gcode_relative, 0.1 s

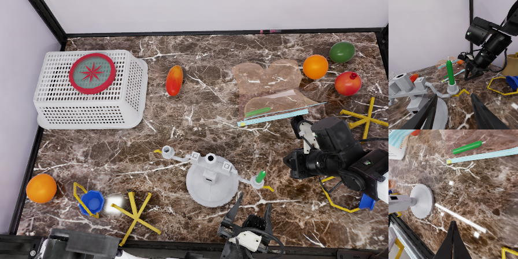R 248 -182 88, 30 48 -82, 28 -87 -41, 0. L 118 -83 178, 94 -35 -2, -35 -93 -11, 59. Camera -6 -5 850, 41 8 -91, 4 -100 -7

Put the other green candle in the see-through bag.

T1 G91 G1 X-4.9 Y0.2 Z3.9 A-0.1 B0.0 C7.1 S0.0
T2 G91 G1 X0.0 Y0.0 Z-0.6 A0.2 B-0.2 C-0.1 S60.3
